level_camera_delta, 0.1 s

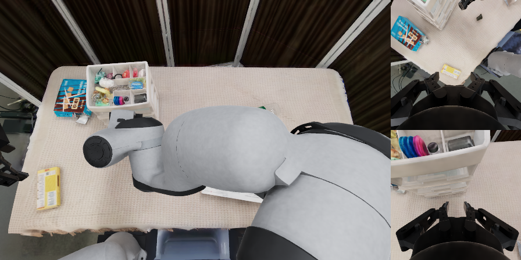R -211 722 259, -1 89 45, 100 4 -5, 41. L -466 540 113, 1 100 -1, 62 -1 -78, 85. Camera 844, 0 94 35, 100 0 0

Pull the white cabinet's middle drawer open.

R463513510504487497501 L496500496500499500500
